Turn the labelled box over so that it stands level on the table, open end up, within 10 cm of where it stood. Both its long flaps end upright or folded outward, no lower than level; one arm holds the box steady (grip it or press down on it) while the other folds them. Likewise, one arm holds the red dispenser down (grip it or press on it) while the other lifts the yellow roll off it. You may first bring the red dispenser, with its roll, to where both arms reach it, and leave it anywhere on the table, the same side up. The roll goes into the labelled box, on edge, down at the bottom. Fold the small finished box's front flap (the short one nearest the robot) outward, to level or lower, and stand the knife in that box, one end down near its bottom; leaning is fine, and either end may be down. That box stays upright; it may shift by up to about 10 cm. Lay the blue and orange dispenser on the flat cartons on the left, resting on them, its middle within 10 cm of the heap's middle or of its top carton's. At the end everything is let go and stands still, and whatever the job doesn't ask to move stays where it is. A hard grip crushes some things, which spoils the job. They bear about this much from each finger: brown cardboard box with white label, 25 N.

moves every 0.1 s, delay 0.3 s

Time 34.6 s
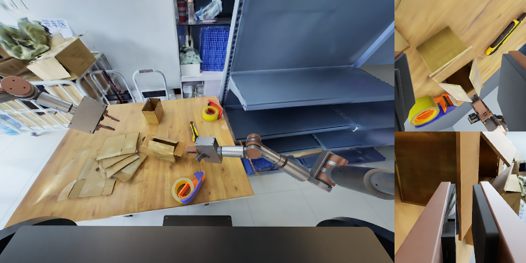C552 R491637330411537526465407511007e628633290 L402619357568572511546445569041e311554284 E500552

L478497507513510508500e500482494
L478496507513512510500e501480496
L481495507513513512500e503479500
L485494508514516512500e505478502
L490490510515519512500e508476504
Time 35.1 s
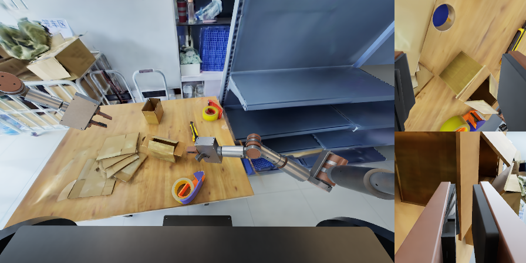C552 R491637330411537526465407511007e628632290 L391618361560578518565440547041e310546281 E500552

L496488510517525514500e513472507
Re499504502 L503487510518528514500e518472510
Re499509502 L510488511519532515500e523474513
R499504500 L519491510515529512500e527471517
R500502499 L526496506513530510500e532463520
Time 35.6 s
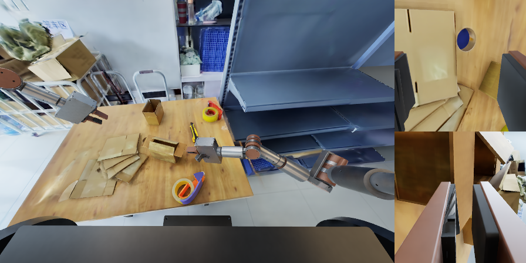C551 R486640331411537526464407511007e622633290 L381617365546586520588453496041e307540287 E500552

Re500504504 L532499502512531509500e537460520
Re498513506 L539502498510532507500e541461521
R499505501e499513504 L545507496510533505500e545457522
R499505501 L549509493509533504500e548446522
L552510488508533502500e549439521
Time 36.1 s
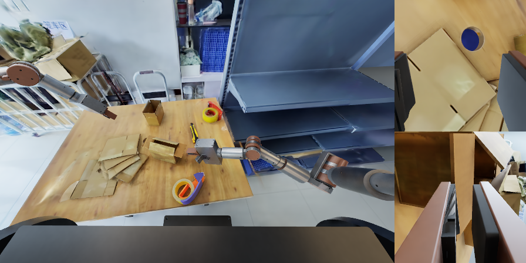C551 R486641330411538526464407512007e622634289 L396617367541590516577475442041e313544298 E500552

R501496499e500499503 L553509482507532500500e548438517
R500495499e498508506 L552509479506530498500e547443514
R500502501e500508504 L551511478506528496500e546443512
R500504501 L548511476505526495500e543438510
Re501495498 L544509474504524495500e541435508
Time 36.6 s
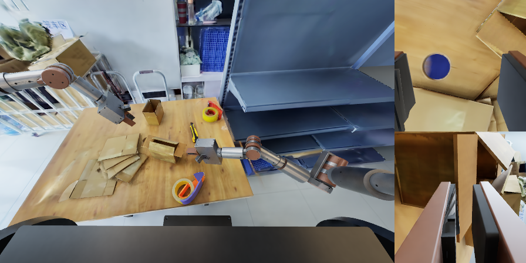C551 R486640330411537526464407512007e622634289 L423621359545589504529490405041e325553313 E500552

R500495499 L539505474504521495500e537434506
R500498500e501497500 L535506478504518494500e533436503
R501497499 L529502479502515494500e530433501
Re500499498 L523503484502512495500e526433499
L515500487501508497500e522429497
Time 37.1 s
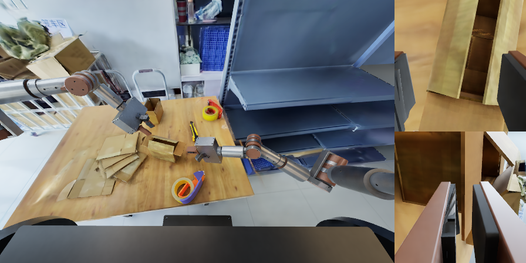C552 R492637330411537526465407512007e628633290 L451621345552585490485498401041e341559322 E500552

Re500499498 L508502493501504498500e518428494
L503499497e515424493
Re500499497 Le515424492
Le514423492
Re501498499 Le514424492
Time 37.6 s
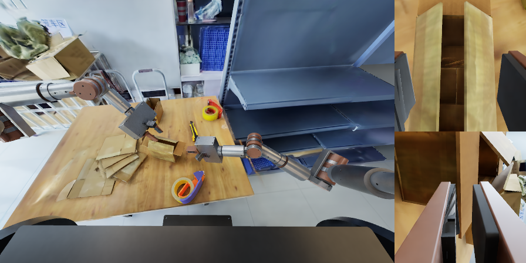C552 R491637331411537526465407511007e628632290 L459622339555582485472501404041e345562324 E500552

Le514423492
R500501501e500499497 Le514424492
L499498499e514422492
Re501498499 Le514424492
L500498499e514422492
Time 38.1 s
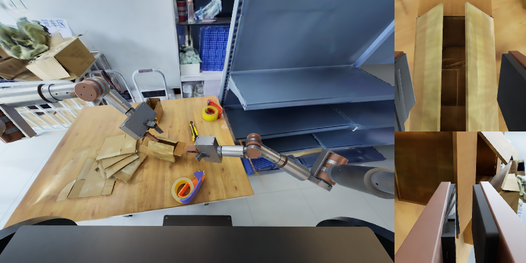C552 R491637331411537526465407511007e628632291 L459622339555582485472501404041e345563325 E500552

R499502501e500499497 Le514424492
L500498499e514422492
Re501498499 Le514424492
L500498499e514422492
Re500499497 Le514424492
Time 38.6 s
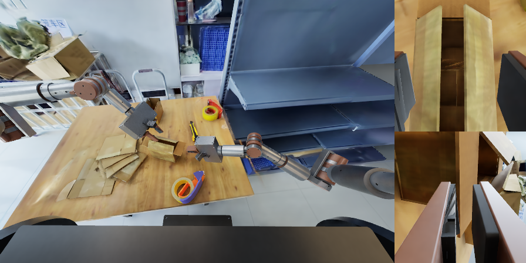C552 R491636331411536526465407511007e627632290 L459622339555582485472501404041e345563325 E500552

Le514422492
Re501498499 L500502501e514424492
Le514422492
Re500499497 Le514424492
R501498500 L500498499e514422492
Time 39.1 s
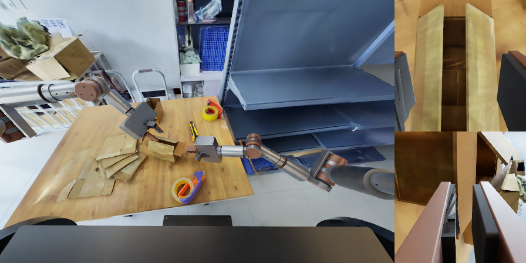C552 R491637330411537526465407512007e627633290 L459622339555582484472501404041e345563325 E500552

Re502498499 L500502501e514424492
L500498499e514422492
Re500500497 Le514424492
Le514422492
Re501499498 L500502501e514424492
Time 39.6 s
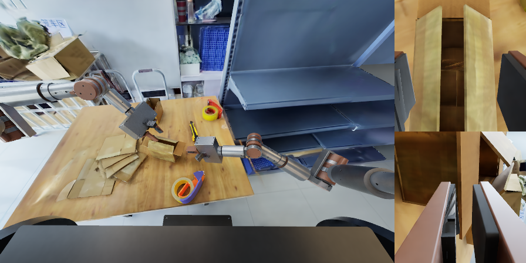C552 R491637331411537526465407511007e628632290 L459622339555582485472501404041e345563325 E500552

Le514422492
Re500500497 Le514424492
Le514422492
Re500500497 L500502500e514424492
R500498500 L500498499e514422492
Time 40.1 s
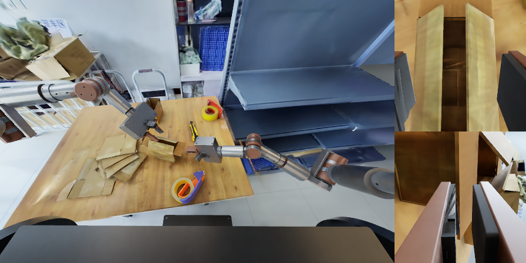C552 R491637331411537526465407511007e628632290 L459622339555582485472501404041e345563324 E500552

Re500500497 L500502501e514424492
Le514422492
Re500500497 L500502501e514424492
L500498499e514422493
Re500500498 Le514424492
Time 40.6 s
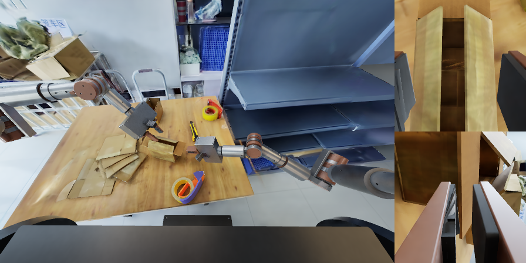C552 R491637330411537526465407511007e628632290 L459622339555582485472501404041e345563325 E500552

L500498499e514422492
Re500500497 L500502501e514424492
Le514422492
Re500500498 Le514424492
L500498499e514422493
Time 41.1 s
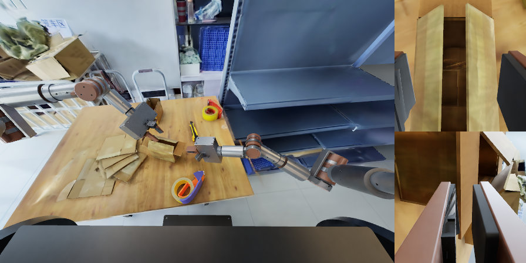C552 R491637330411537526464407512007e628632290 L459622339555582484472501404041e345563324 E500552

Re500500497 L500502501e514424492
R500498500 Le514422492
Re500500497 Le514424492
L500498499e514422492
Re501500497 Le514424492
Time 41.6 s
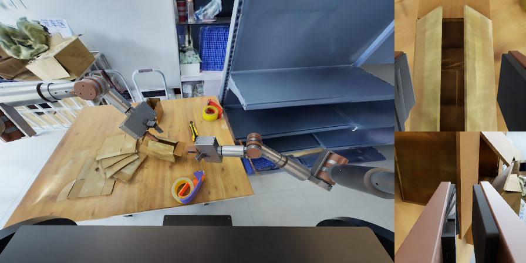C552 R491637330411537526465407511007e628632290 L459622339555582485472501404041e345563325 E500552

L500498499e514422492
Re500500497 L500502501e514424492
Le514422492
Re501499497 Le514424492
R501498500 L500498499e514422493
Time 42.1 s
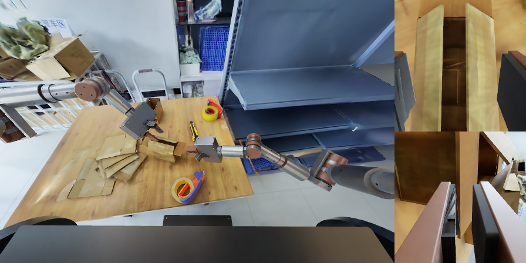C552 R491637330411537526464407511007e628632290 L459622339555582484472501404041e345563324 E500552

Re501499499 Le514424492
Le514422492
Re500500497 L500502501e514424492
Le514422492
Re500500498 Le514424492
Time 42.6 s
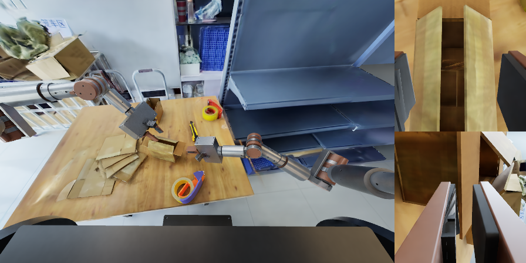C552 R491637331411536526465407511007e628632290 L459622339555582485472501404041e345563325 E500552

L500498499e514422493
Re500500498 Le514424492
Le514422492
Re500500498 L500502501e514424492
Le514422492
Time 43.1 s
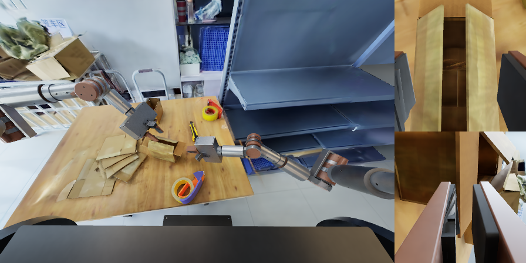C552 R492637330411537526464407512007e628632290 L459622339555582484472501404041e345563324 E500552

Re500500497 Le514424492
L500498499e514422493
Re500500498 Le514424492
Le514422492
Re500500497 L500502501e514424492
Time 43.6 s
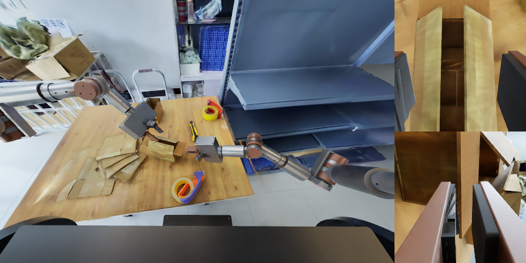C552 R492637331411537526465407511007e628632290 L459622339555582485472501404041e345563325 E500552

Le514422492
Re500500498 Le514424492
L500498499e514422492
Re500500497 Le514424492
Le514422492
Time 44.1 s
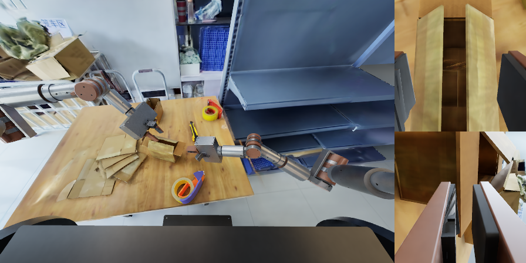C552 R492637330411537526464407512007e628632290 L459622339555582484472501404041e345563324 E500552

Re500500498 L500502501e514424492
Le514422492
Re500500497 Le514424492
L500498499e514422492
Re500500498 Le514424492
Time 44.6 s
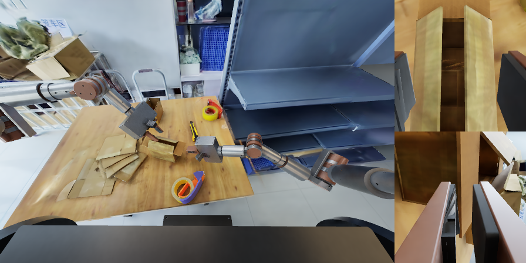C552 R491637331411537526465407511007e628632290 L459622339556582485472501404041e345563325 E500552

L500499499e514422492
Re500500497 L500502501e514424492
L499498499e514422492
Re500500498 L500502501e514424492
L500498499e515422493
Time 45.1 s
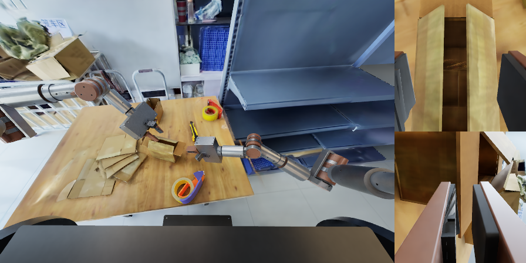C552 R492637330411537526464407511007e628632290 L459622339555582484472501404041e345563324 E500552

Re500500497 Le514424492
L500498499e514422492
Re500500498 L500502501e514424492
L500498499e514422492
Re500500497 Le514424492
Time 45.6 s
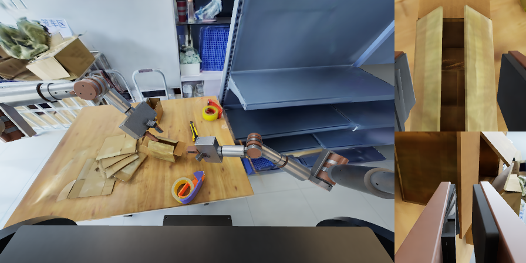C552 R492637331411537526465407511007e628632290 L459622339555582485472501404041e345563325 E500552

Le514422492
Re500500497 L500502501e514424492
L500498499e514422492
R499500501500500501526
R500496499499500500526e498504504
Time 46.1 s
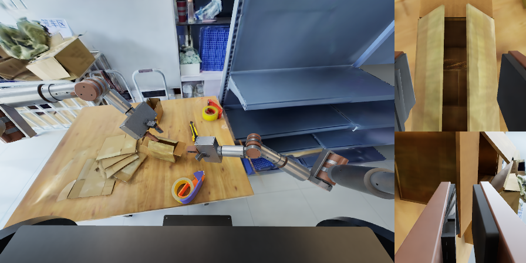C552 R492637330411537526464407511007e628632290 L459622339555582484472501404041e345563324 E500552

R500499500500500500507e498507504
L500503501
hold
hold
hold
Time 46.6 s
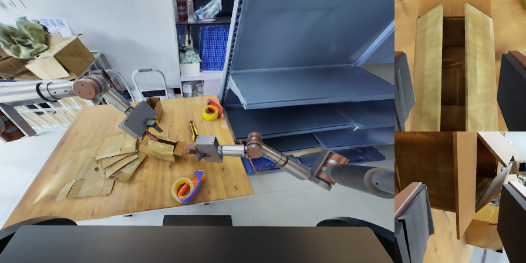C551 R488635330411537526465407512033e624632290 L455622339555582484472501404041e342563325 E500552

hold
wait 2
R490504504e489502501
R467513512e467505502
R449519512e451505502
R457514506e459503501
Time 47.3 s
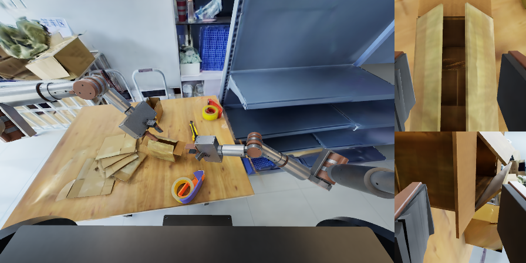C551 R487636331411537527465407512033e620632290 L455621339555582484471501404041e342563325 E500552

R481505501e482501500
R496500499
hold
hold
hold
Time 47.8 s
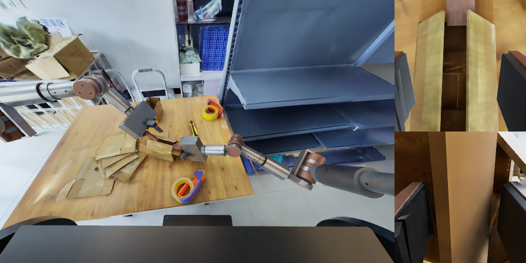C551 R470642334411537526465407512033e607634291 L455621339555582484472501404041e341563325 E500552

R500506500 L498505500500501500460
R499512501 L497509499500501500460
R499515500 L496510499500501500481e499523496
R499511499 L497508499e500528496
R500507499 L500510499
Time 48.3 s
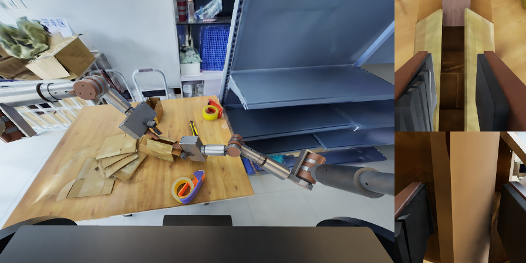C551 R470643335411536527466407511033e607634291 L455623338555582484471501404000e341565325 E500552

R501503500 L500513500
R501503500 L500514500e503527496
R500503499 L500514500e504533494
R500503499 L502514499
R501503500 L500512499
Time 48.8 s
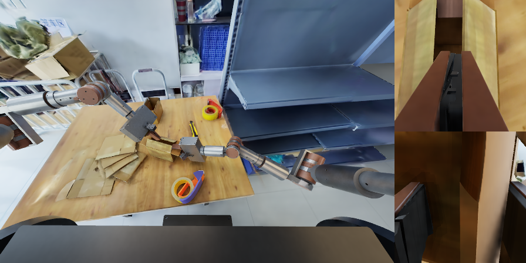C551 R469644336410534527467406511035e607634291 L453630339555582484470501405000e342575323 E500552

R501503500 L501503504e507519498
R500503500 L503495509e511519500
R500503499 L505492511
R501503499 L503495507
R501503500 L503500507
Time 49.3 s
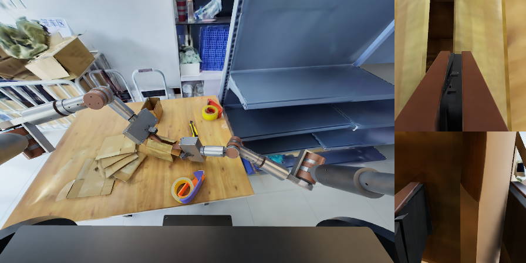C551 R469644336410534527467406511035e607634291 L454632340555582483470500405000e344584322 E500552

R500503500 L503503511e510511502
R500503500 L504504513e512513502
R501503499 L505504512
R501503499 L504503512
R501503500 L504503513
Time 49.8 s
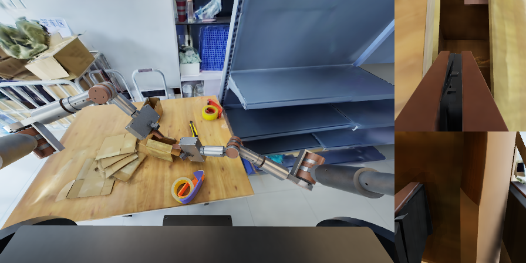C551 R469644336410534527467406511035e607634291 L456632346555582483470501405000e349587323 E500552

R501503500 L504503512
R500503500 L501504501
R500503500 L498505491e497509494
R501503499 L496506487e495511493
R501503499 L497505487
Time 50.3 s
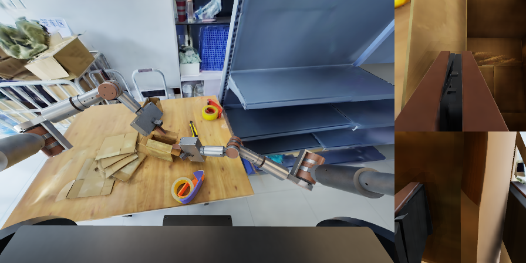C551 R469644336410534527467406511035e607634291 L458633351555582483470501405000e352589324 E500552

R501503500 L496505488
R500503500 L496506488
R500502500 L497504491
R501503499 L497498492
R501503499 L497493491
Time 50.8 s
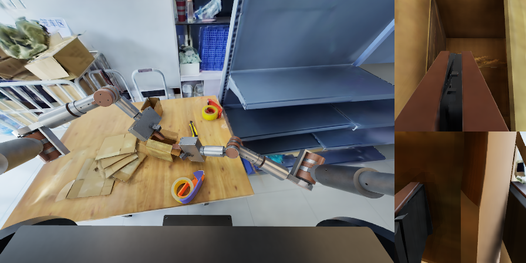C551 R469644336410534527467406511035e607634291 L456636344555582484470501405000e349592321 E500552

R501503500 L497491490
R500503500 L497491491
R500503500 L497492491
R501503500 L497492491
R501502500 L497497490
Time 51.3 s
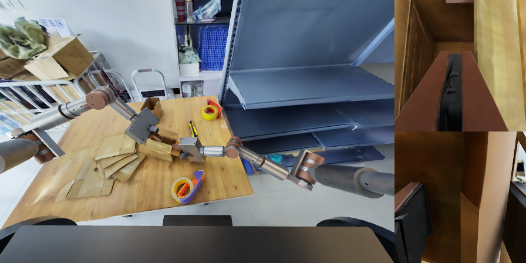C551 R469644335410534527467406511035e607634291 L454632340556582484470502405000e346591319 E500552

R501503500 L496503488
R501503500 L496505487
R500503500 L496505487
R500503500 L496505487
R501502499 L496505487
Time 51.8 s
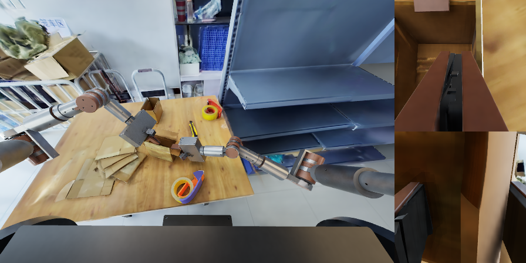C551 R469644336410534527467406511035e607634291 L452631333555582484470501405000e342591318 E500552

R501503499 L496504490
R501497500 L499497499
R502491499 L501491506
R503489499 L503489508
R502490500 L502492506
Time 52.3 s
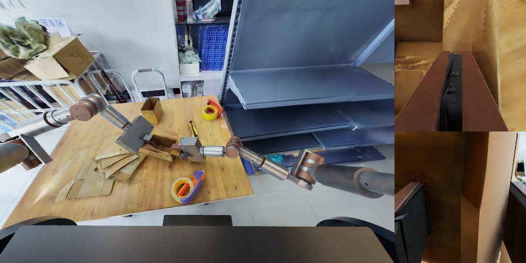C551 R469644335410535527466406511035e607634291 L451632328555582483470501405000e340591316 E500552

R505494499 L502492505
R510496497 L502490507
R513496496 L502489508
R512496496 L502490507
R511496497 L502490506
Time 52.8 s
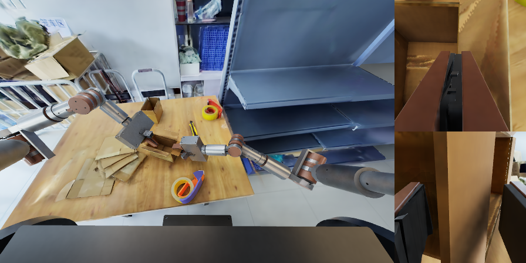C551 R472641334411536526465407511035e609634291 L451628332555582483470501405000e341588318 E500552

R510496497 L502491506
R508497498 L502493505
R507498498 L502494504
R507498498 L501494504
R507498498 L501494504e500492504
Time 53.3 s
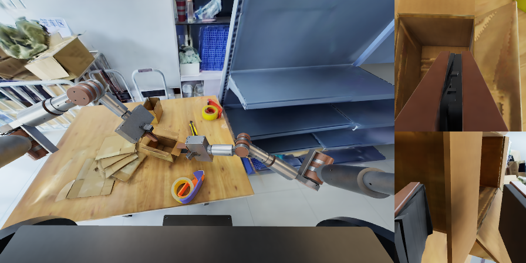C551 R478638333411536526465407511035e614634290 L453623335555582483470501405000e343585321 E500552

R506498498 L502495504e500492504
R505498498 L501495503
R505498499 L501496502
R504499499 L501497502
R503499499 L500497503
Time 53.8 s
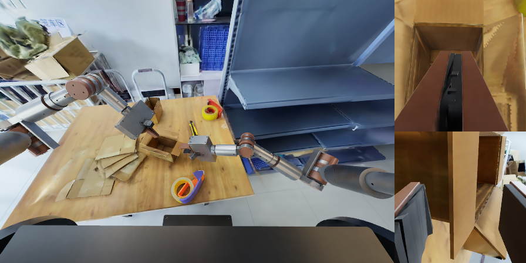C551 R481637332411536526465407511035e617633290 L453619337555582484470501405000e344583322 E500552

R503499499 L500497502
R504499499 L501498502
R503499499 L501498502
R502499499 L501498501
R502499499 L500498501
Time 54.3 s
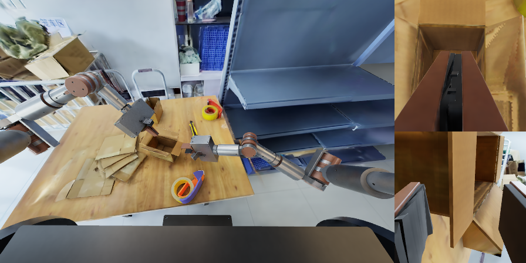C551 R483636331411536526465407511035e619633290 L453618338555582484470501405000e345582323 E500552

R502500499 L500498501
R502500499 L501499501
R502500499 L501499502
R502499500 L500498501
R502499499 L500498501
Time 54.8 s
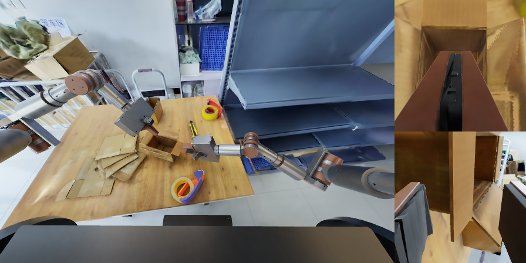C551 R485635331411536526465407511035e620633290 L454617339555582484470501405000e345581323 E500552

R502500499 L501499501
R502500500 L500499501
R502499499 L500498502
R502499499 L501498502
hold
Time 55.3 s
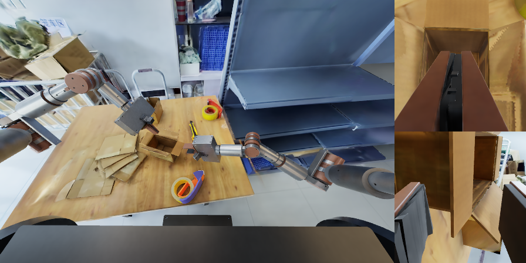C551 R486635330411537526465407511035e621633290 L454616339555582483470501405000e346581324 E500552

hold
Le498496500
Le498496500
hold
hold
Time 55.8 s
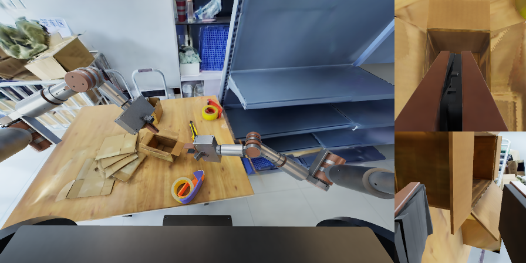C551 R486635330411537526465407511035e622633290 L455614340556582484470501405000e346580324 E500552

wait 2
L499501504500498501500e500500500
L497503514499493502500e501500500
L495505526499487503500e501501501
L493506537499481504500e502502501
L489507546499476505500e504502502
L485508552499472505500e504502502
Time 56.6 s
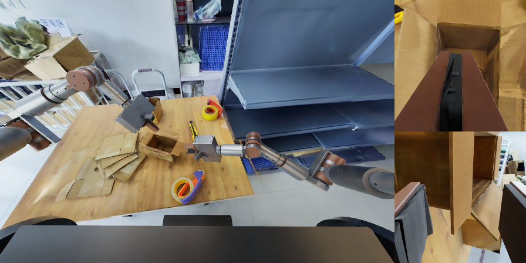C551 R486635330411537526465407511035e622633290 L453617348554584491485499401000e347580325 E500552

L481507555499470504500e504502502
L477506556500469504500e505502502
L474505555500469503500e506503502
L473504551500470502500e505503502
L473503545501471501500e505502502
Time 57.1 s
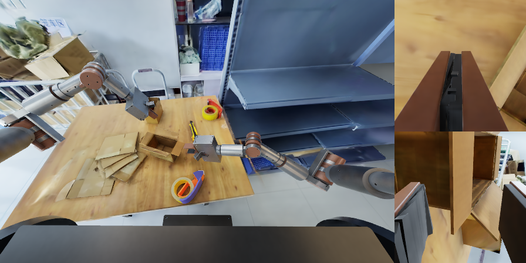C551 R486635330411537526465407511035e622633290 L444620375545588515535498406000e348581325 E500552

L474502538501475501500e504502502
L477501531501480501500e504501502
L483500522501485500500e502501501
L490500512501491499500e501501500
L497500505501497500500e500501500
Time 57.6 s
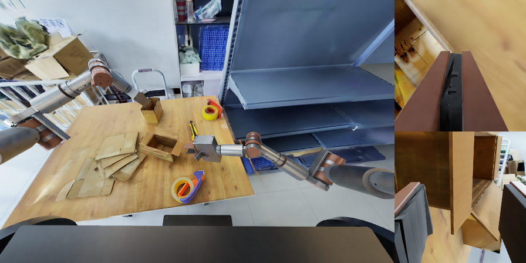C551 R486635330411537526465407511035e622633290 L430622400529589536577500436000e351582326 E500552

hold
hold
hold
hold
L498506501500496500500
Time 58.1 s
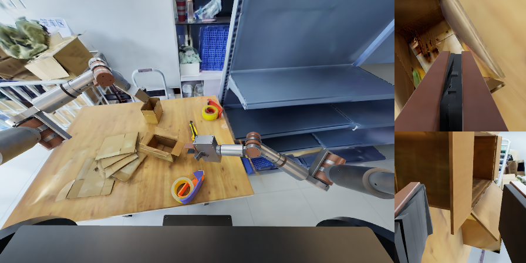C551 R486635330411537526465407511035e622633290 L427621403527588539582501442000e352582326 E500552

L496511503500492499500
L496514503499491500500
L498512502499493500500
L500511500
L500513499
L500515499
L500515499
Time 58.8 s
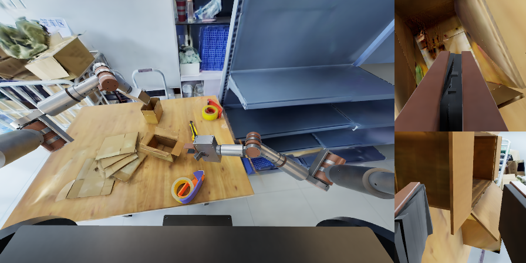C551 R486635330411537526465407511035e622633290 L426627405522588542588500453000e352586325 E500552

L499509499
L500502494
L501499488
L500498487
L500499491
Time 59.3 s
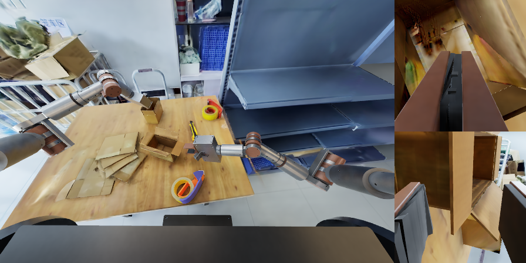C551 R486635330411537526465407511035e622633290 L426632404523588542588499453000e352588324 E500552

L501503491
L501506489
L500507489
L500509492
L500510494
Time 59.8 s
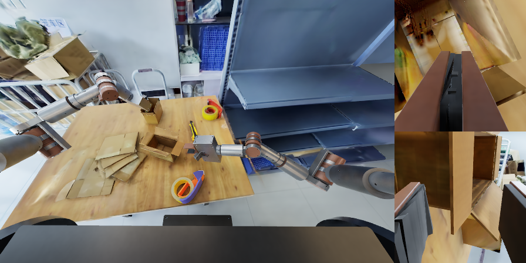C551 R486635330411537526465407511035e622633290 L426632397523588542588499453000e349590322 E500552

L500509495
L500509496
L500507497
L500507498
L500507499
